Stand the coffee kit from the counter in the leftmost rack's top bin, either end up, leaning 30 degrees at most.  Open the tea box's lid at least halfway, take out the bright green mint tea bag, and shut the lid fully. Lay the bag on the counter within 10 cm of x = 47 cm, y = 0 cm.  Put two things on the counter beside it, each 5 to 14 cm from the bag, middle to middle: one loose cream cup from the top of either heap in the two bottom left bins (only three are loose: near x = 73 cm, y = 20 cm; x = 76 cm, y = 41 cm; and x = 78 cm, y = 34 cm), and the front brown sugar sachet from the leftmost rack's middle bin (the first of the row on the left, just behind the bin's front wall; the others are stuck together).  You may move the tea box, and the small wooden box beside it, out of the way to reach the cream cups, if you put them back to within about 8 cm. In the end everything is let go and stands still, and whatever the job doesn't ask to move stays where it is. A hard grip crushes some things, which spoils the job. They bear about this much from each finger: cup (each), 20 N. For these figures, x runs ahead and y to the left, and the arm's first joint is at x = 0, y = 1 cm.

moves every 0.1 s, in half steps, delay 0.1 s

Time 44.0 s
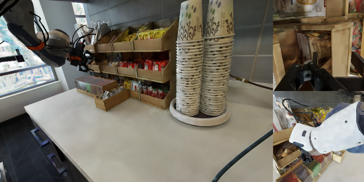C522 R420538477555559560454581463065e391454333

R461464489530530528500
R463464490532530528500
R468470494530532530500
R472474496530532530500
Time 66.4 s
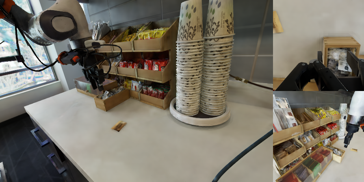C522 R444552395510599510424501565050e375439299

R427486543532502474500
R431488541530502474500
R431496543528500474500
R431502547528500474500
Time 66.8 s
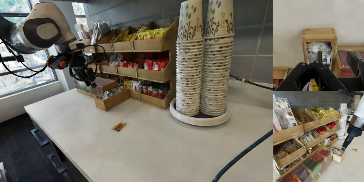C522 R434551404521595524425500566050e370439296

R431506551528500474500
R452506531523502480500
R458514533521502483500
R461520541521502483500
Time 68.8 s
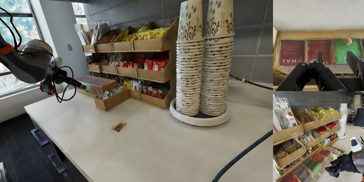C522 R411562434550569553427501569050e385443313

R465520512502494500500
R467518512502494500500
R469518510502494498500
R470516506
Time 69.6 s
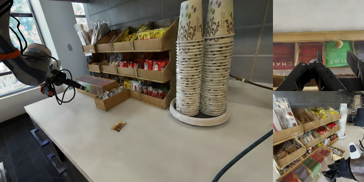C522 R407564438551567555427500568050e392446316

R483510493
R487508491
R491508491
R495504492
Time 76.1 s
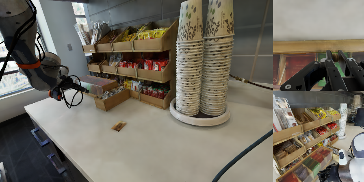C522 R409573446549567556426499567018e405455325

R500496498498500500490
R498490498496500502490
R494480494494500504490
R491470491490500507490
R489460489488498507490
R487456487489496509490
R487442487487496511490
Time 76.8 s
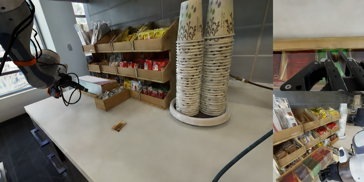C522 R408569445548570552427499568018e402453323

R489432489485494511490
R491424491483494513490
R494420494483494513490
R498418500483494513490
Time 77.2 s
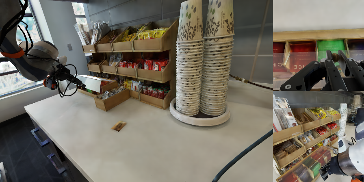C522 R407560444543577547428499569018e396448318

R502420506483492513490
R507420516483492513490
R512422523485490515490
R518424531485492515490
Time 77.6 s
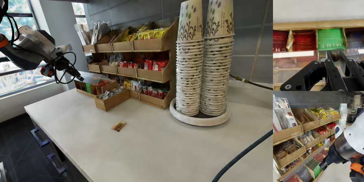C522 R408550444538583540428500569018e390445314

R522424535483492515490
R527428542483492517490
R529430546483492521490
R534438554484490525490
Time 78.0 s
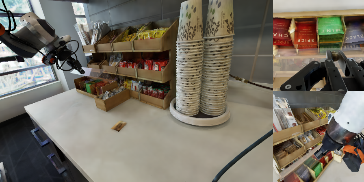C522 R412540447536587533429503570018e391445314

R534446558482490527490
R523464551488490525490
R513480539491490521490
R502492530497492516490
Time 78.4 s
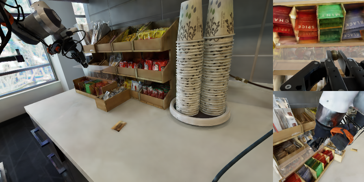C522 R417534451531591527428504570018e398448316

R498496522499492514490
R495498520499492512490
R495498520499492512490
R495498518499492512490
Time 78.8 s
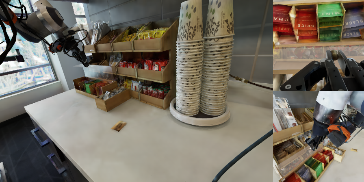C522 R417533452529592526428503569017e400450318

R495498516501492510490
R497498510500494506490
R496500504
R496500500
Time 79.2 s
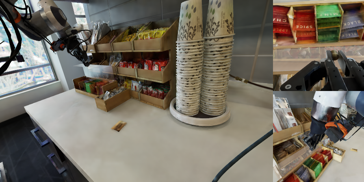C522 R417533455524593527426500567018e403451319

R496500496
R498500496
R500498496
R500498496
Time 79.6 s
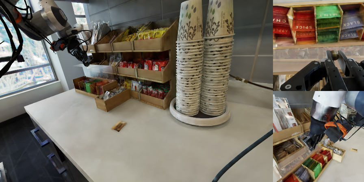C522 R416533455523593527425499566017e404452319

R502498494
R502498494
R502498494
R502498494
R500496494500502498514
R499492492500502498507
R493472484500496496507
R488458473498492494500
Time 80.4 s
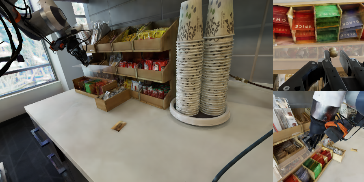C522 R415531455524593528425499566024e402450318

R485474463495478488500
R487498455491468483500
R489522451489462479500
R489534455491458479500
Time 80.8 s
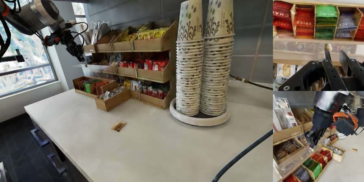C522 R411526451526592529416506555024e398447313

R489536459493456478500
R491534461495456478500
R494530464494456476500
R494526468494454474500
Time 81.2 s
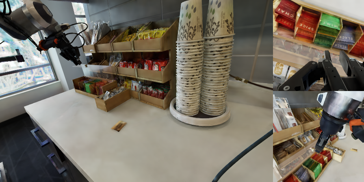C522 R407529445528591531408517534024e394445309

R494526474496454476500
R493524478497452478500
R493524484497452478500
R491524489497452480500
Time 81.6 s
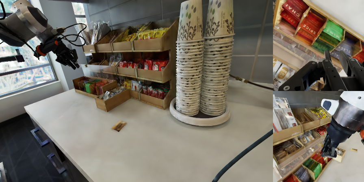C522 R405534441533589533406531512024e393444306

R494528494497452480500
R496530500497452482500
R503536508497452480500
R509540515497452480500
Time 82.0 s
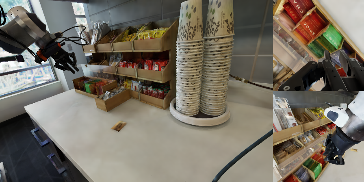C522 R404539439535586536410541489024e394444305

R511546521495454478500
R512548527494454476500
R510548529494454474500
R510548529494454472500
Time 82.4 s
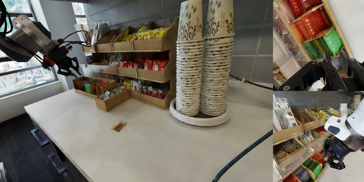C522 R406547441536585539420550467024e394445309

R510546527494456474500
R508542528497460478500
R504536526497466484500
R498528524499476492500
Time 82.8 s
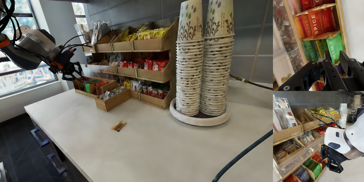C522 R409553443541581542435559451024e395446313

R494528522500478496500
R492528523498480498500
R491530521498480498500
R491532521498480498500
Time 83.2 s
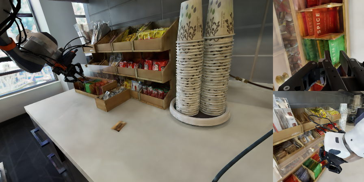C522 R410555444542580544442560445024e397447315

R493534519498480496500
R493534519498480498500
R491528517498484500500
R489524515500488502500
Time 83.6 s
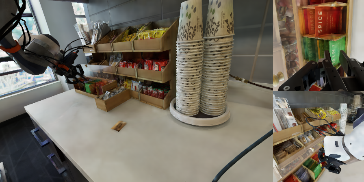C522 R411557445542579545449562440024e399448316

R487520515502492504500
R487518513502494504500
R487518513502494506500
R489518511502496506500
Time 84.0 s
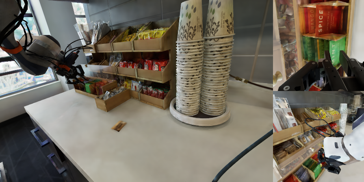C522 R410557445541579546450562439024e400449316

R489516511502496506500
R491512509502498506500
R492506507
R496500502
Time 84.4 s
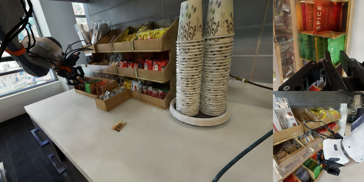C522 R409560447539579547450561438024e402450317

hold
R500496498
R502496498
R502496498
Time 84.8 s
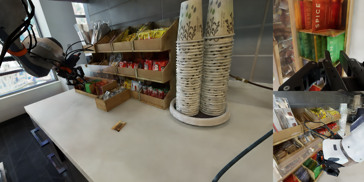C522 R409560447538580547449561439024e403451317

R502496498
R502496498
R502496498
R502496498
R502496498
R502498496
hold
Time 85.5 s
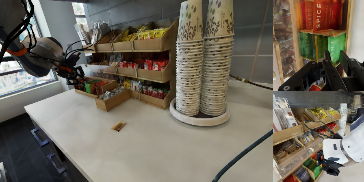C522 R409559447538579548450561439024e403451317

R500502496
R498504496
R498504496
R498504496
R500510498
R502514502
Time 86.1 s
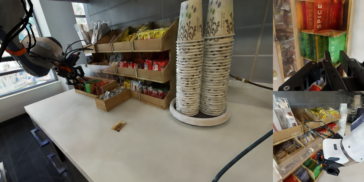C522 R409559447539579547450561439024e402450317

R504512504
R505516508
R505518510
R505516512
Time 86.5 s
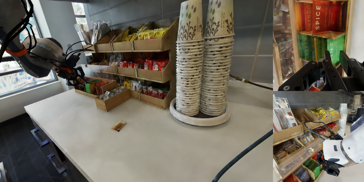C522 R410561446540579547450562439024e402451318

R503514512
R501510512
R501508514
R499506514
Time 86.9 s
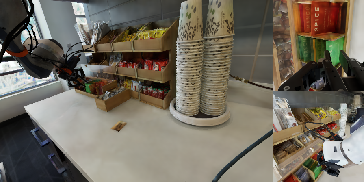C522 R410561446540579547450562439024e403451318

R499506514
R501506512
R503506508
R502504506
hold
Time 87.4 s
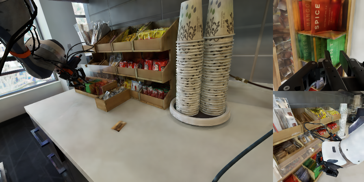C522 R410562448538579548449561439024e405452319

hold
hold
R500500496
R500500496
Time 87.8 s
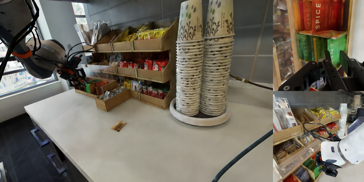C522 R410562448538579548449561439024e405453319

R500500496
R500500496
R500500496
R500500496
R500500496
R500500496
R502496496
R502494498
R504494500
R504496502
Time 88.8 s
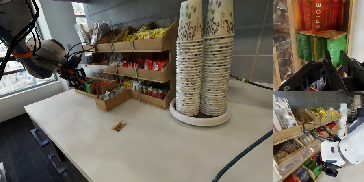C522 R410562448538579548450561439024e405453320

R504498502
R504500502
R504500502
R504500502
R504500502
R504500502
R504500502
R504500502
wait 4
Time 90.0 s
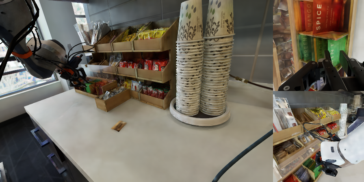C522 R411563448539579547450561439024e405453320

hold
R496498502
hold
hold
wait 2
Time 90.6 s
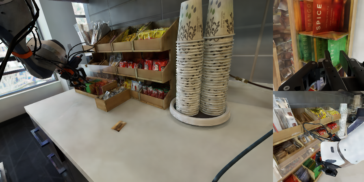C522 R411562449539579547450561439024e405453320

hold
R498500496
R495502492
R493502490
R489502487
R487502483
R485502481
R487500481
R491500481
R493500482
R495498482
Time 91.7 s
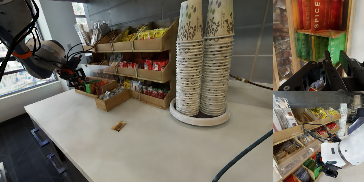C522 R409563448538579547450561438024e405453320

R495498482
R497498484
R499498488
R501498492
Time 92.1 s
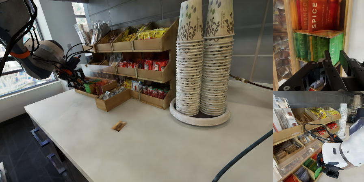C522 R409563446539579547450561439024e404452319

hold
hold
R498498504
R498500504
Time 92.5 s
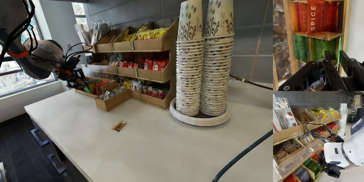C522 R409563446539579547450561439024e403451318

R498500504
R500500504
R500500504
R500500504
R500500504
R500500504
R496508500
R494518498
R494518498
R492524497
R492526495
R494528494
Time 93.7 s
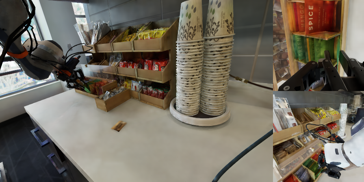C522 R408564445538580547449561439024e403451319

R494530494
R494530496
R494530496
R494526498
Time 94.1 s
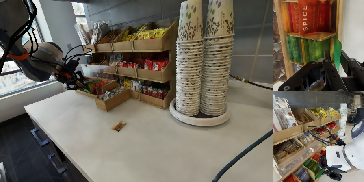C522 R407566444538580547448560439024e404452319

R496520500
R498516502
R498514502
R500512502
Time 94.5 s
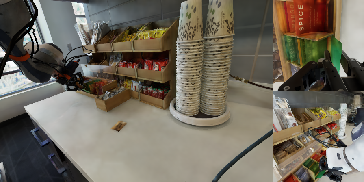C522 R407567444538580547448560439024e404452320

R500512502
R500510502
R500508502
R502504502
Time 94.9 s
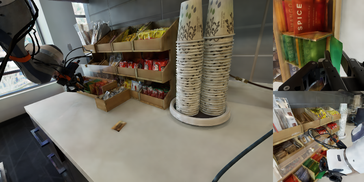C522 R407569444538579547449561439024e404453320

hold
R502498502
R502496502
R502496502
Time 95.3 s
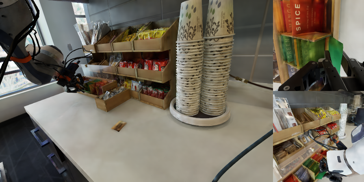C522 R407569444539579547449561439024e405453320

R502496504
R500496502
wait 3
R500500500500500500476
R500500500500500500476
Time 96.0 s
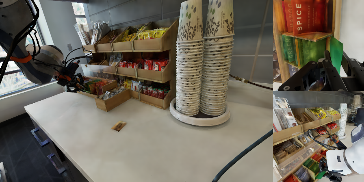C522 R407569444539579547449561439021e405453321

R500500500500500500479
R500500500500500500488
hold
hold
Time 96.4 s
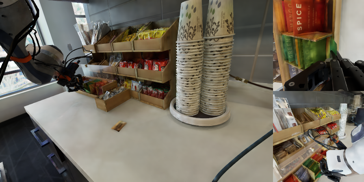C522 R407569444539579547449561439002e404453320

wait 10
R493484492
R487468485
R484452469
R485442453500502498498
R495446428500504494498
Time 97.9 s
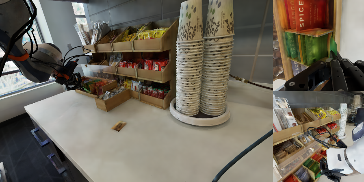C522 R405564444538579548448561441002e400450318

R504454416501506490498
R512466411499508488498
R517482427499508488498
R520486435499508486498
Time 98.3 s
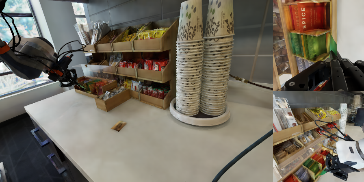C522 R403558436539578549447563443002e384443312

R518488443499508490498
R517490449499508492498
R517488455499506492498
R515488461500504494498
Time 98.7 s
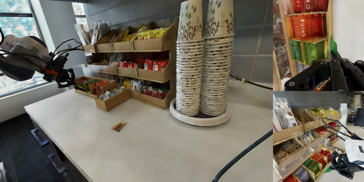C522 R405556431544576548447565445002e368441310

R512490463
R510492465502502496498
R508492465
R506496472
